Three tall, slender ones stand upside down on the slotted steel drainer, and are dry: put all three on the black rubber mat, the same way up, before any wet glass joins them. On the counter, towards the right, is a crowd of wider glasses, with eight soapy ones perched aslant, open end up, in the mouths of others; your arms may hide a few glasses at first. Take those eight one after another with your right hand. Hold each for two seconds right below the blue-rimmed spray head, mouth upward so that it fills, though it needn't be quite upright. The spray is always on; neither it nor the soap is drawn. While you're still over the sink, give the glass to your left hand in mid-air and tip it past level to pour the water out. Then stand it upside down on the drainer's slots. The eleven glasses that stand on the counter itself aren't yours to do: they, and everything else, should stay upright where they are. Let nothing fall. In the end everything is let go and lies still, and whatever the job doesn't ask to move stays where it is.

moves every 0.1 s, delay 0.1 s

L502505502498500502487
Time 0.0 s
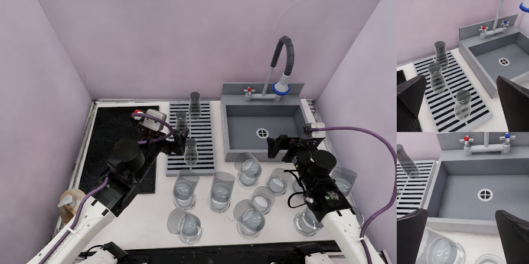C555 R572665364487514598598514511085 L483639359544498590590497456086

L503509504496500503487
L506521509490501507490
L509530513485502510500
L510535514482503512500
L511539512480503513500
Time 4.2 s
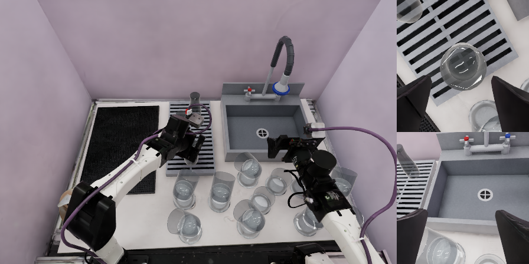C555 R572665364487514598598514511085 L493699373535573559586501449073

L509491515505500498500
L507485512505500497500
L505483510504500497500
L504485508504500498500
L504486507503500498500
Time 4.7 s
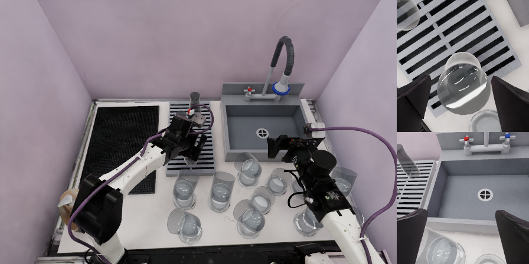C555 R572665364487514598598514511085 L494701376535573559586501448073

L504488506503500499500
L503489505502500499460
L502495502501500499460
L500500500500500500460
L499501499500499501460
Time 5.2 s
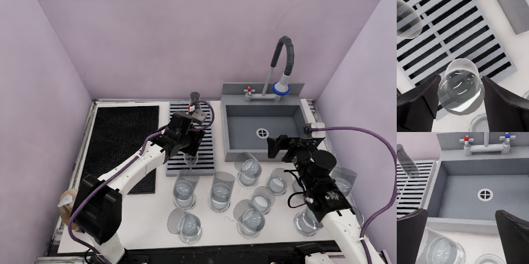C555 R572665364487514598598514511085 L496698378537570561585500448049

L499501499500499501460
L499501499500499500460
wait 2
L500494501501499499490
L501487504503499499490
L499468506504499498490
L497449508505499497490
L485441515505499497490
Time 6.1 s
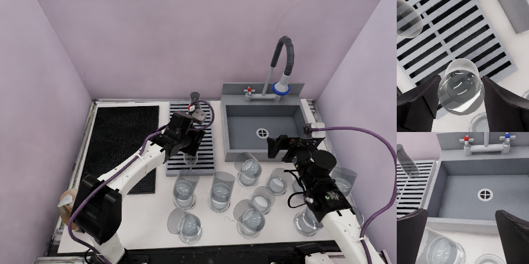C555 R572665364487514598598514511085 L496696378536571561585501448049

L472443521505498498490
L460464522502497500490
L456482520499498502490
L460495519498500502490
L476498512498502501490
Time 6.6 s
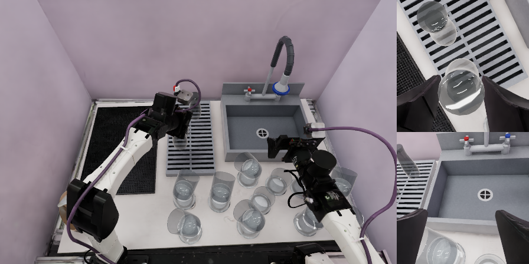C555 R572665364487514598598514511085 L483682387532568566589502455049

L478498513499503500490
L476493514500503499490
L469489519502503499490
L474488516502502499490
L472490515502501499490
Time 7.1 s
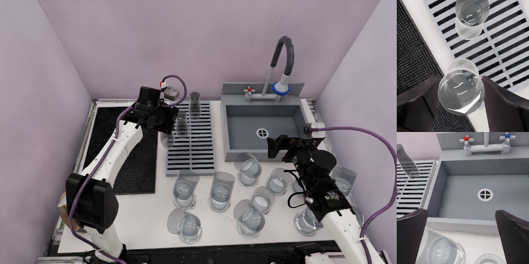C555 R572665364487514598598514511085 L470685393528572564590503457049

L473491513
L468492515502502498490
L474491513502501498490
L471491512
L472490511502502498490
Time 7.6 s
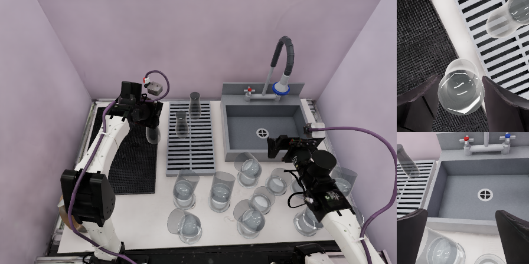C555 R572665364487514598598514511085 L455686398525573564592503461049

L467490512502502498490
L472490510503501498490
L470491508503501499490
L471492506502501498490
L467491508502501498490
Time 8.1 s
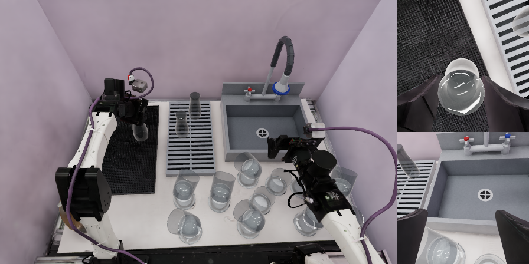C555 R572665364487514598598514511085 L442686401522573565594503465049

L472491508503501498490
L469492506503500498490
L470492504503501498490
L466491505503501497490
L472490505503501498490
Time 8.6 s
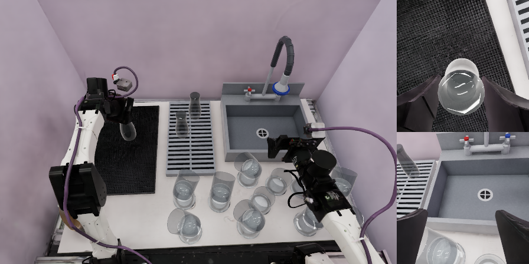C555 R572665364487514598598514511085 L428687403519573565595503470049

L470492503503501498490
L471493501503501498490
L471493501503502497490
L475492502504502498490
L480496503504503498490
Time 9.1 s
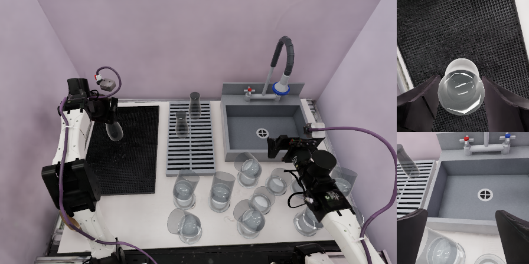C555 R572665364487514598598514511085 L413688403515574566597503475049

L488498503504504498490
L492500505504504498490
L493500506504504498490
L493500506504504498490
L494498506505504498490
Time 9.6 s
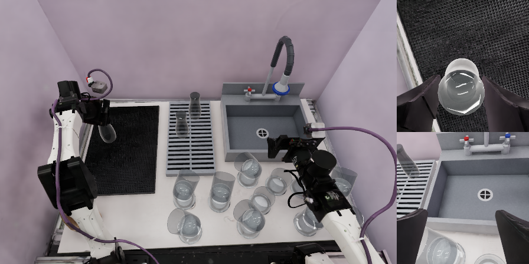C555 R572665364487514598598514511085 L406691403515574565597502476049

L496497507505504498490
L497497508506504498490
L499499508505504498490
L499500507505504498490
L500500506505503498490
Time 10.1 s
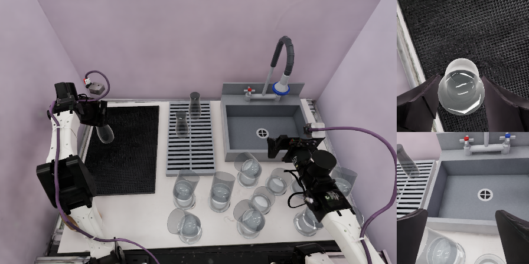C555 R572665364487514598598514511085 L403693404515574566597502475049

L501498505504503498490
L503497504504503498490
L503495504504503498490
L503495504504503498490
L503495504504503498490
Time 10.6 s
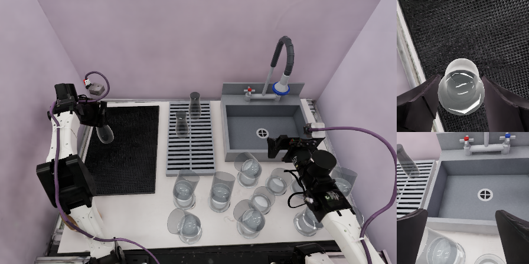C555 R572665364487514598598514511085 L403694404515574566597502475049

L503495503504503498490
L502496502503502499490
L502496501
L501496500
L501495500
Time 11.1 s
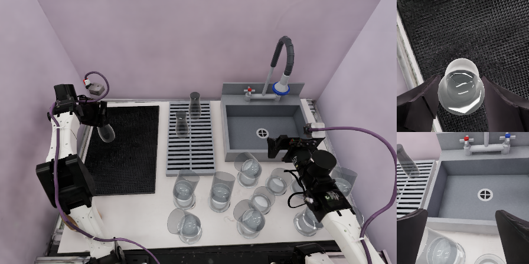C555 R572665364487514598598514511085 L403694405518571568596501473049

L500496499
L500495499
L500495499
L500496499
L500496499
L500496499
L500499499
L501503500
L501511500500500500490
L502517502
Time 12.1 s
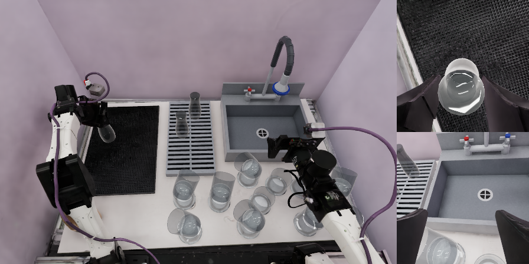C555 R572665364487514598598514511085 L403696405518572567596501473049

L502519503
L501518504
L501510505
L501505506
L500504506
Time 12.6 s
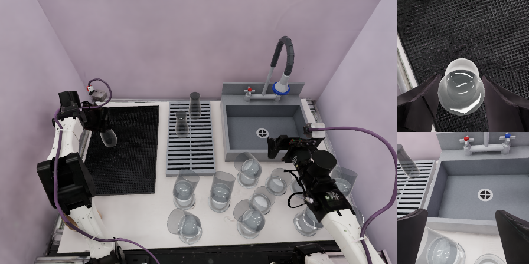C555 R572665364487514598598514511085 L404702404519572567596500473049

L500504506
L500504507
L500504507
L500504506
L500504507
L500504506501500501524
L500504506500500501524
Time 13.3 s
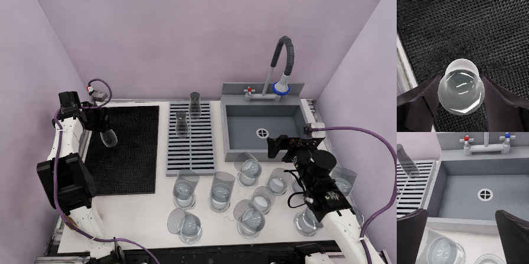C555 R572665364487514598598514511085 L404702404519572567596500473049

L499504505500500501523
L500509498496499499500
L501512494494499499500
L501512493494499498500
L501511493494499499500
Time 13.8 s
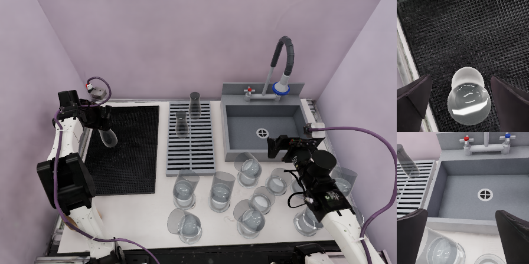C555 R572665364487514598598514511085 L403700407517568571596504473071

L501509494495499499500
L500505495496499499500
L500493498499500500500
L500484501
L500464501502500501500
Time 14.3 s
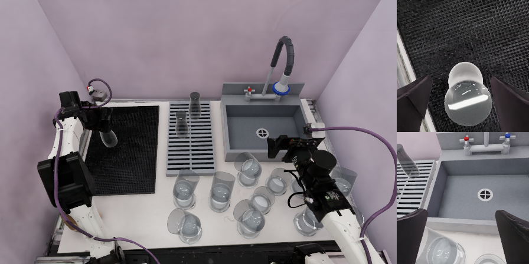C555 R572665364487514598598514511085 L403702405518572568596501473071

L500448500
L508442496
L517445491
L532467488497500499500
L543483487496500498500
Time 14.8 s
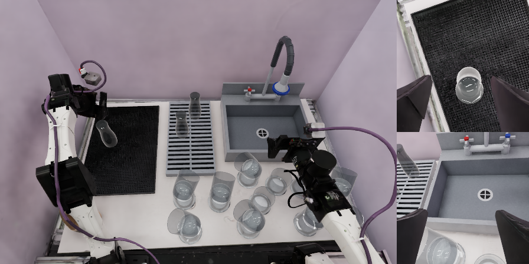C555 R572665364487514598598514511085 L404681408516567572596506473071

L544490488497499498500
L544485487
L542479486503497500500
L542476486505496500500
L529478490506496500500
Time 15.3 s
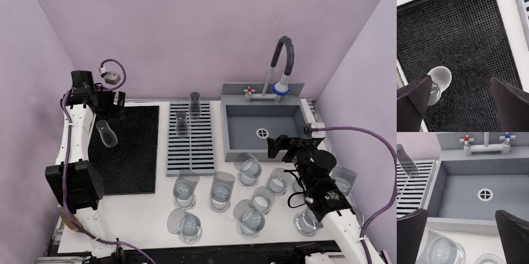C555 R572665364487514598598514511085 L422681405519572566596502471071

L528478492508497500500
L528481492508497500500
L534483488508497500500
L527481492508498499500
L532479490509499499500
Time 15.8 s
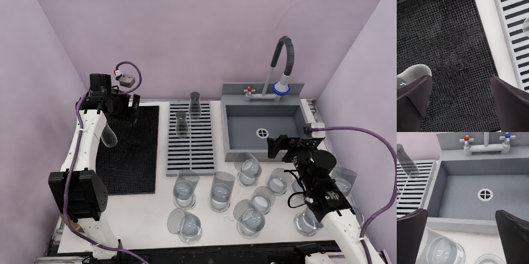C555 R572665364487514598598514511085 L436679400518572567596503471071

L530479489509498498500
L533483484508498498500
L525483488508498498500
L530484491508499498500
L532488494506499498500
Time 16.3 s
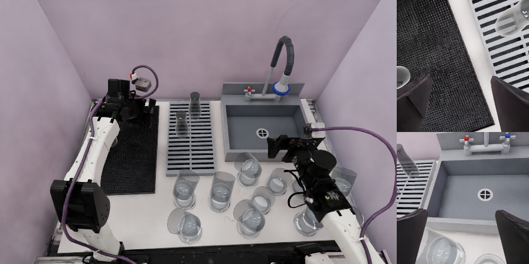C555 R572665364487514598598514511085 L451677394521570568595503468071

L534492494505499498500
L538496500503499498500
L540499507502499498500
L537501513501498498500
L526501516
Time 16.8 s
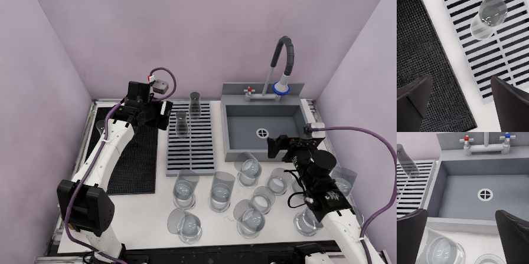C555 R572665364487514598598514511085 L466677393524569568594502465071

L519508514500497499500
L514510511
L514508511501497500500
L513507511
L513504511502498499500
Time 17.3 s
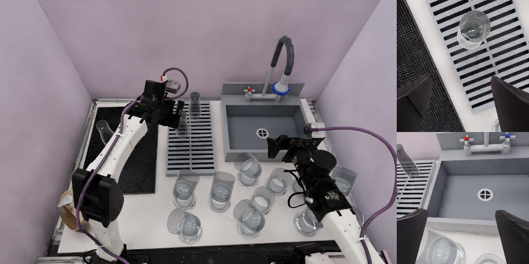C555 R572665364487514598598514511085 L474682396524572566594501465071

L510501510503499499500
L506499511504498499500
L504499511504498499500
L504500511504498499500
L505501511504498498500
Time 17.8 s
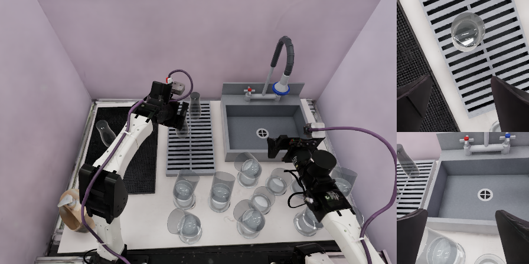C555 R572665364487514598598514511085 L477686397523573564594501465071

L505501511505498498500
L504498510505499498500
L503497509505499499500
L502498507504499499500
L501499506503499499500
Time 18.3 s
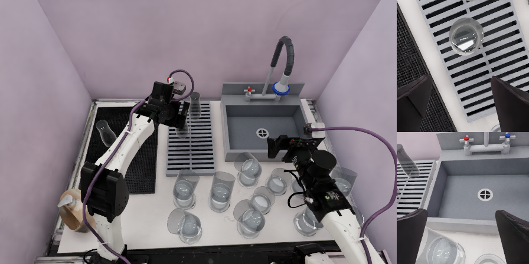C555 R572665364487514598598514511085 L478686399523572565594501465071

L501499506503499499500
L501499506503499499500
L501500505503499499500
L500501503
L500503501
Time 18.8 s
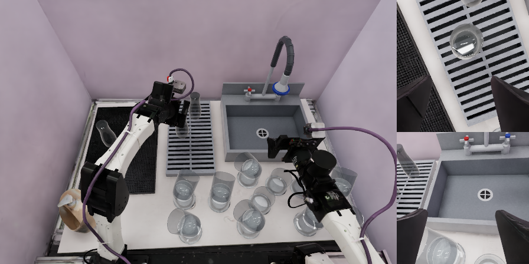C555 R572665364487514598598514511085 L479686400524570567594501466071

hold
hold
hold
hold
hold
